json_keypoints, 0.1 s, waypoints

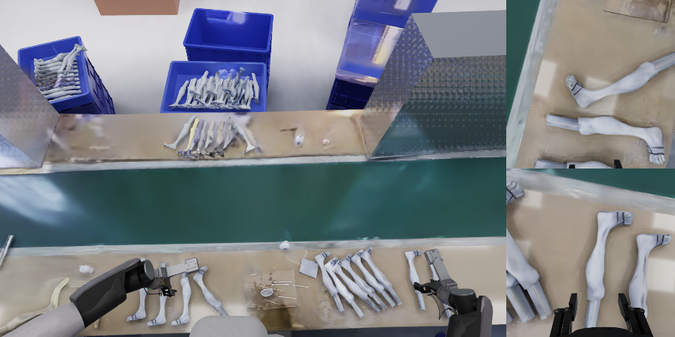R 248 -680 105, 34 -10 -93, 11 -98 15, 51. L 269 256 118, 6 -14 -99, -96 -28 -2, 50. Camera 78 -29 1309, 49 -2 -87, -3 -100 1
{"right": {"points": [207.0, -667.9, 216.7, 244.3, -645.0, 99.4, 251.9, -715.2, 109.9]}, "left": {"points": [261.7, 273.0, 236.2, 236.1, 246.8, 116.8, 302.9, 266.1, 118.4]}}

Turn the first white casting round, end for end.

{"right": {"points": [207.2, -667.5, 216.2, 244.4, -644.7, 98.9, 251.9, -714.7, 109.3]}, "left": {"points": [260.4, 284.0, 236.5, 237.4, 248.0, 119.0, 304.7, 268.5, 120.6]}}
